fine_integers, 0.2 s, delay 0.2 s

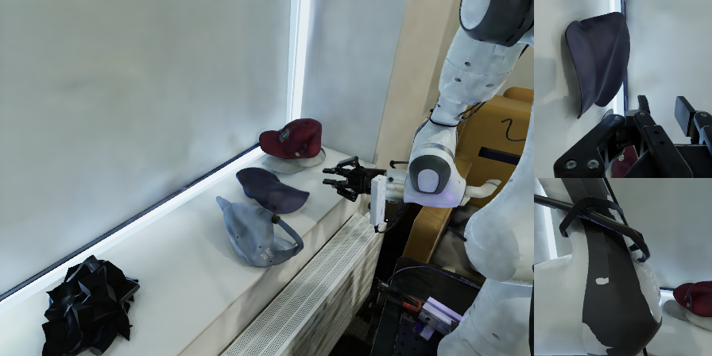R 425 -324 135, 99 3 -15, 16 -7 99, 31. Camera 202 462 661, 40 -73 -55, -88 -48 0
42528,-32447,13542,13627,13099,12009,3144

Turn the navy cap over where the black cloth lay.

42526,-32568,13292,13630,13091,12011,3186
